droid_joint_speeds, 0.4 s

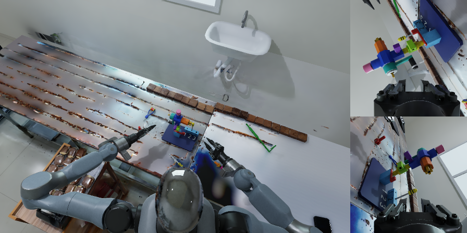R joints -86 18 33 132 0 -5 -2, 454 -146 151, 79 58 -21, 44 -28 86, 29. L joints 131 10 -74 -113 38 -1 -22, 523 165 157, 69 -71 -15, 22 40 -89, 30. Camera -125 12 1229, 56 2 -83, 7 -100 2

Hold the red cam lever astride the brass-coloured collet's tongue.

[-0.66, 0.24, 0.68, 0.03, 0.25, 0.08, -0.29, 0.72, -0.06, -0.04, 0.01, 0.08, 0.29, -0.08, 0.02, 0.71]
